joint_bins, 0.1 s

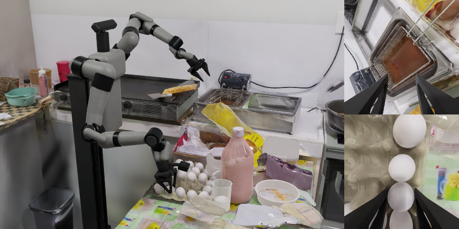R joints 6 25 5 -114 30 82 8, 429 -282 44, 31 0 -95, 2 -100 1, 42. L joints -52 109 -49 -140 43 43 -9, 396 367 367, 60 16 -78, -59 -56 -58, 45. Camera 898 -1602 888, -31 89 -34, 94 33 0

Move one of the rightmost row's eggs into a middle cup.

129 126 132 121 129 137 129 108 128 128 128 128 128 128 128 128
